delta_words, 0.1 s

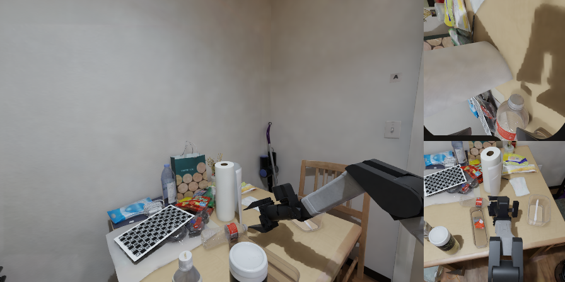R 134 428 652, -55 50 67, 20 86 -47, 64. Camera 525, -1 14 99, 100 4 0

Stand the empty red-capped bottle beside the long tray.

R right 7 down 36 away 6 tipnear 3 tipright 1 open 1
